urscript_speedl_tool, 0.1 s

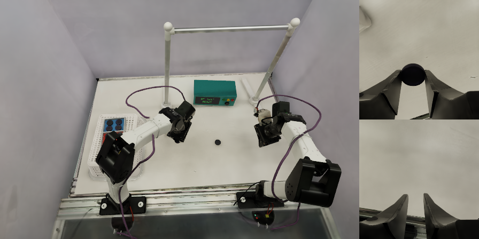R 383 828 362, -8 97 23, 95 1 31, 22. L -17 833 393, 12 95 27, 91 0 -42, 28. Camera 926, -1 86 52, 100 1 0

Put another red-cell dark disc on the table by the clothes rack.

speedl(in_tool([0.000, 0.000, 0.000, 0.00, 0.00, 0.00]), a=5) # right
rq_move(194) # right
speedl(in_tool([0.105, 0.196, 0.143, -0.13, 0.00, 0.40]), a=5) # left
rq_move(202) # left
